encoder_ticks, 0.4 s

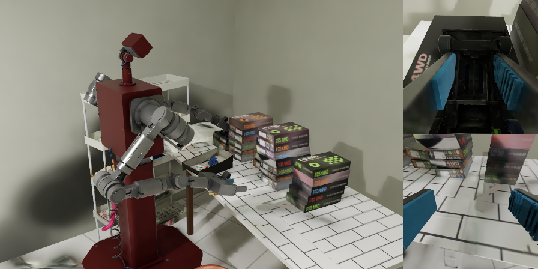R joints 47 -93 80 123 -34 -13 -154, 288 -385 135, 94 1 -35, 1 -100 1, 74. L joints -145 -108 -126 17 -128 14 -10, 756 209 114, 83 -8 -56, -10 -99 -1, 38. Camera -668 -1443 879, 55 76 -34, 81 -59 0
2587,990,2962,3445,1662,1904,299,74,398,816,616,2246,586,2202,1933,38

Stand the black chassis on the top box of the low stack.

2587,984,2960,3442,1658,1906,296,74,395,817,607,2243,577,2202,1957,51
